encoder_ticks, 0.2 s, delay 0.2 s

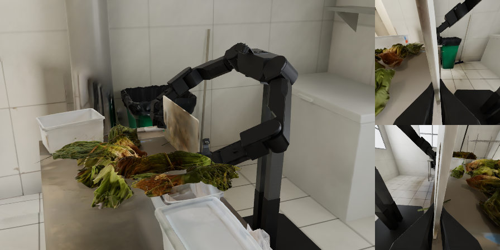R joints -49 48 79 -53 6 54 -80, 402 -278 77, -4 99 -11, 100 5 7, 10. L joints 43 -47 -78 74 24 -43 42, 377 139 76, 5 -99 -10, -100 -5 -6, 9. Camera 987 1685 833, -32 -88 -34, -94 34 0
1490,2593,2942,1448,2119,2663,1134,10,2542,1516,1156,2894,2324,1555,2529,9

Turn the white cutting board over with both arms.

1499,2559,2962,1503,2145,2649,1098,10,2526,1536,1146,2852,2301,1563,2552,10
